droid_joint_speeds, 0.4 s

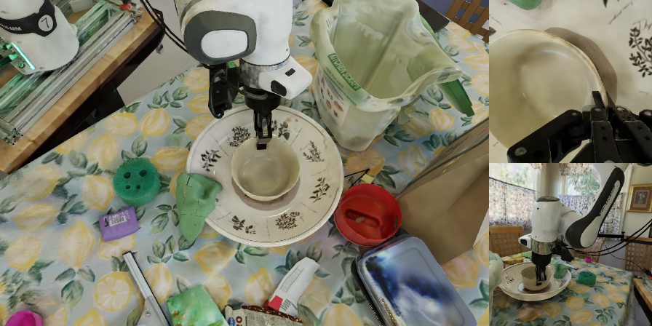R joints -5 31 8 -119 -44 153 8, 606 13 61, 16 -24 -96, -51 81 -29, 5. Camera 748 -330 702, -21 39 -89, 88 48 0

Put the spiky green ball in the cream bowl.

[-0.02, -0.02, 0.01, -0.02, 0.02, 0.01, -0.01, 0.62]
